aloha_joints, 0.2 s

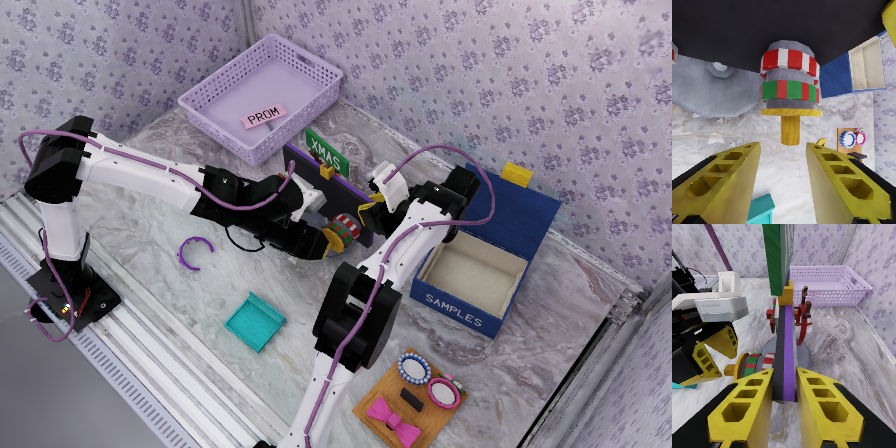R joints 9 129 117 -65 -61 -76, 448 -90 176, -2 88 -47, 100 2 0, 19. L joints -49 107 77 -21 -4 -55, 340 -50 111, 48 -41 -77, 2 -88 48, 42. Camera -68 -481 1057, 42 38 -82, 67 -74 -1
[-0.859, 1.864, 1.338, -0.359, -0.077, -0.959, 0.46, 0.150, 2.251, 2.048, -1.135, -1.064, -1.324, 0.21]

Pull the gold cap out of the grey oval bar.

[-0.844, 1.904, 1.351, -0.279, -0.068, -0.957, 0.45, 0.150, 2.251, 2.048, -1.135, -1.064, -1.324, 0.20]
